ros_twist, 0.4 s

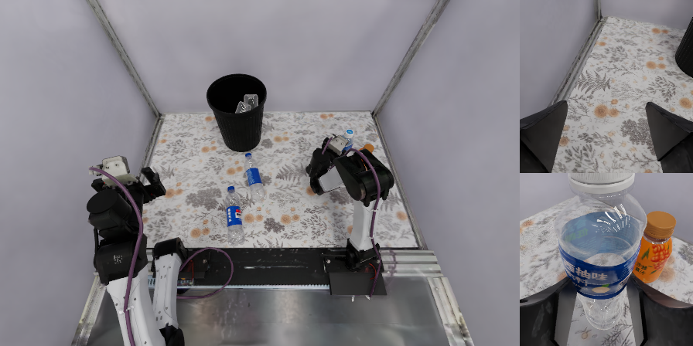R 430 -313 109, 69 -73 1, -73 -69 -1, 53. L 180 365 311, 94 29 -19, 30 -95 -1, 84. Camera -123 11 855, 51 1 -86, 0 -100 -1

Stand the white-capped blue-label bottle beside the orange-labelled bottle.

right_twist: {linear: {x: -0.001, y: 0.000, z: -0.009}, angular: {x: -0.01, y: 0.02, z: 0.00}}
right_gripper: {position: 0.030}
left_twist: {linear: {x: 0.000, y: 0.000, z: 0.000}, angular: {x: 0.00, y: 0.00, z: 0.00}}
left_gripper: {position: 0.084}
